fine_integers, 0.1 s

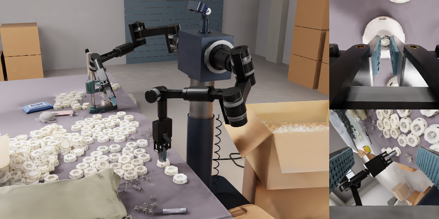R 492 -83 256, -9 85 -53, -38 -52 -77, 80. L 325 243 33, 0 0 -100, 93 36 0, 13. Camera 868 1736 873, -33 -88 -34, -94 35 0
49153,-8350,25557,-21110,3633,3253,7957,32495,24294,3342,-17808,-25862,-12,1262

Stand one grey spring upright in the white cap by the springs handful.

49144,-8336,25542,-21112,3634,3256,8246,32364,24375,3858,-17829,-25853,-10,1195
